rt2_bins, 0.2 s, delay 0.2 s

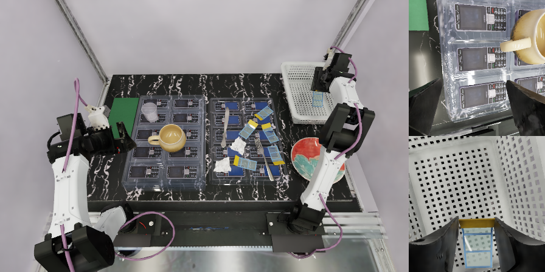R 573 -504 114, 69 -23 -68, -23 -97 9, 44. L 242 316 180, 65 -27 -71, -4 -95 32, 84. Camera -122 9 856, 51 2 -86, 1 -100 -2

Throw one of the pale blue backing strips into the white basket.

0 128 128 121 130 131 128 136 128 128 128 128 128 128 0
